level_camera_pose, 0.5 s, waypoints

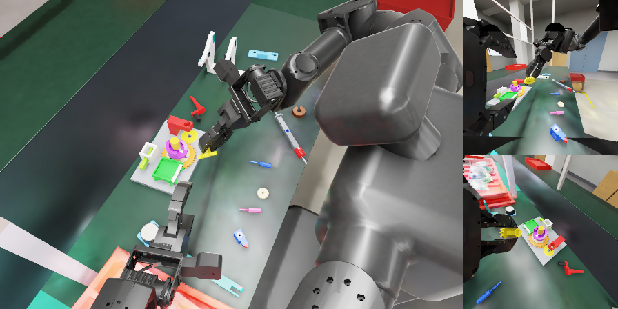R -67 742 481, -56 82 -13, 67 54 51, 26. L -99 694 315, 15 31 94, -5 95 -31, 108. Camera 886, 0 85 52, 100 0 0
R483686370444582487567554551026 L475673329515531594495595469108

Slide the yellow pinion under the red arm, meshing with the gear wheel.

R484693381431572500548546575000 L473674325504537593529588463107
